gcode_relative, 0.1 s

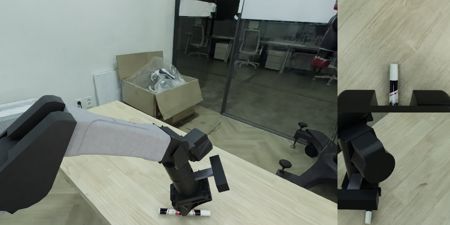R 547 -140 17, 31 -27 -91, -77 -64 -8, 12. Camera 218 -334 502, 70 56 -44, 64 -77 4

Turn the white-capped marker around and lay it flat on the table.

G91 G1 X-5.0 Y-1.9 Z2.9 A-1.1 B1.6 C8.3 S0.0
